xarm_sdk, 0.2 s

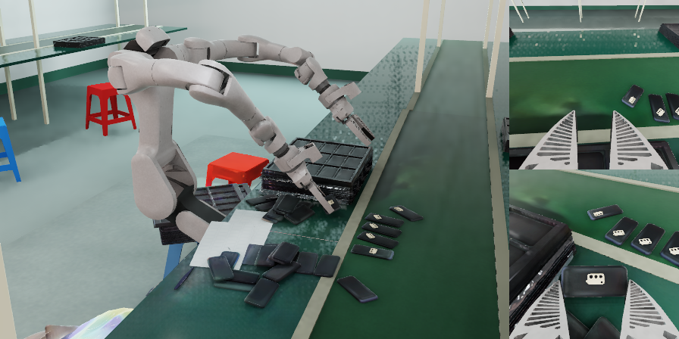R 583 75 33, 57 27 -78, 44 -90 1, 112. L 675 336 193, 71 -4 -70, -6 -100 0, 60. Camera 953 -1671 799, -32 88 -34, 94 34 0
right.set_servo_cartesian([583.1, 75.0, 33.3, 179.5, -38.8, 26.1])
right.set_gripper_position(791)
left.set_servo_cartesian([674.5, 336.3, 193.5, -179.7, -45.3, -3.6])
left.set_gripper_position(424)

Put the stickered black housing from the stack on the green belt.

right.set_servo_cartesian([586.2, 76.2, 37.1, 179.7, -39.0, 25.8])
right.set_gripper_position(761)
left.set_servo_cartesian([674.6, 336.4, 193.6, -179.7, -45.3, -3.6])
left.set_gripper_position(427)
